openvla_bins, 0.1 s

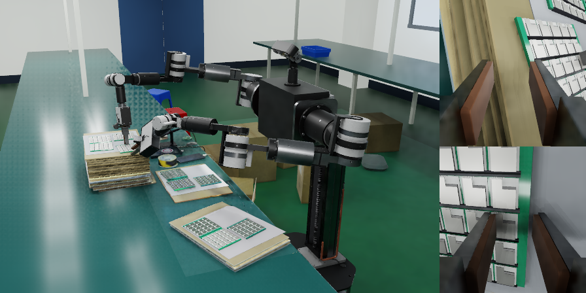R -438 -22 2100, 9 99 14, -38 -9 92, 22. L -381 18 1984, -69 43 59, -3 -83 56, 22. Camera 882, 0 -94 -34

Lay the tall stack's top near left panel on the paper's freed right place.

128 128 128 128 128 128 77 128 128 128 128 128 128 78
